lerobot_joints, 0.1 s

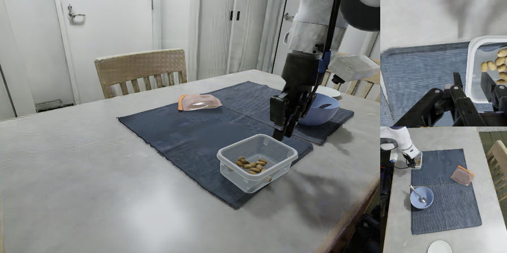R joints -26 7 32 -158 -1 167 8, 391 64 74, 1 7 -100, 4 100 7, 32. Camera 186 514 314, 67 -59 -46, -64 -77 5
{"j1.pos": -26.2, "j2.pos": 6.7, "j3.pos": 32.4, "j4.pos": -158.2, "j5.pos": -1.5, "j6.pos": 166.5, "j7.pos": 8.3, "grip.pos": 36}

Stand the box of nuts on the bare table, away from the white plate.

{"j1.pos": -22.1, "j2.pos": 13.6, "j3.pos": 26.5, "j4.pos": -156.7, "j5.pos": -8.1, "j6.pos": 170.6, "j7.pos": 13.7, "grip.pos": 36}
